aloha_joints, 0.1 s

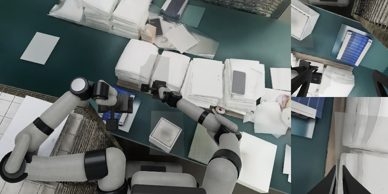R joints -39 21 -61 -87 -4 34 -25, 531 43 121, 43 43 -80, 90 -11 42, 9. L joints -33 92 -8 -141 10 -51 -91, 304 184 389, 1 -4 -100, -3 100 -4, 89. Camera 25 52 1212, 38 2 -92, 5 -100 0
[-0.567, 1.598, -0.135, -2.456, 0.177, -0.890, -1.590, 0.99, -0.685, 0.367, -1.058, -1.518, -0.066, 0.593, -0.444, 0.10]

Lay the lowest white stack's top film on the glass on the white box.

[-0.567, 1.598, -0.135, -2.456, 0.177, -0.890, -1.590, 0.99, -0.715, 0.385, -1.092, -1.556, -0.033, 0.591, -0.433, 0.00]
